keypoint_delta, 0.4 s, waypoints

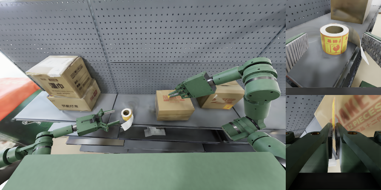R 161 429 391, -50 77 39, 60 64 -48, 4. L -180 545 321, 85 26 46, 48 0 -88, 82. Base. Head 0 49. Camera 609, -2 74 67, 100 2 0

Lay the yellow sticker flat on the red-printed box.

R501500500491492507507509494 L500500500502500496498500504 B500500500 E500500
